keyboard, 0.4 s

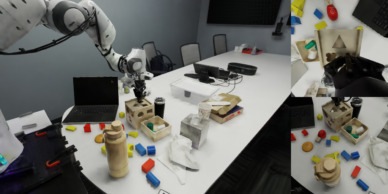R -45 506 939, -1 100 -2, -51 1 86, 0. Camera 630, 0 44 90, 100 1 0

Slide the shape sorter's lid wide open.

> a29 r5 s17
